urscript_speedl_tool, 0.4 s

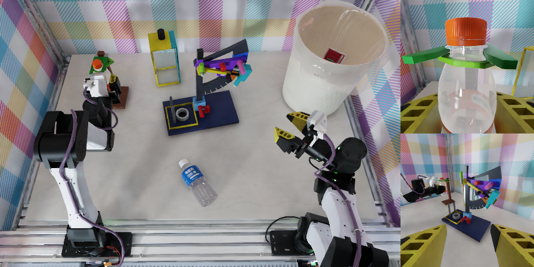R 221 704 436, -73 -4 68, 68 0 73, 54. L -337 792 679, -12 -7 99, 99 -1 11, 50. Camera 948, -1 87 50, 100 1 0

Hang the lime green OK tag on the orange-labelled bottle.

speedl(in_tool([0.000, 0.000, 0.000, 0.00, 0.00, 0.00]), a=5) # right
rq_move(107) # right
speedl(in_tool([-0.010, 0.000, 0.002, 0.00, 0.02, 0.00]), a=5) # left
rq_move(136) # left
